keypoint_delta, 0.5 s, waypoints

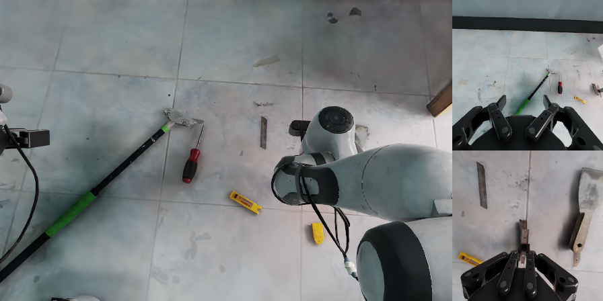R 215 1052 328, 1 100 -2, 100 -1 -5, 15. L -386 699 305, 5 88 47, 100 -3 -5, 89. Camera 1090, 0 93 36, 100 0 0

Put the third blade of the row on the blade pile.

R494505511498501506498501507 L500500500504500500496500500
